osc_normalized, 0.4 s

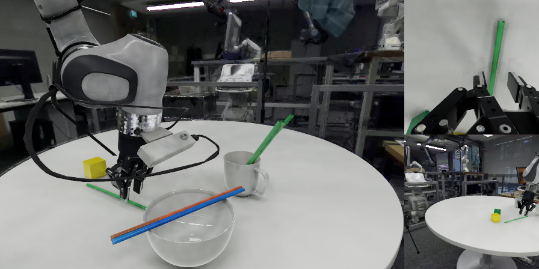R 440 -75 35, 3 26 -96, -99 10 0, 34. Camera 76 -451 317, 86 43 -28, 44 -90 -2

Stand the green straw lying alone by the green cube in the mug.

[0.002, 0.007, -0.028, 0.000, 0.000, 0.000, 0.22]
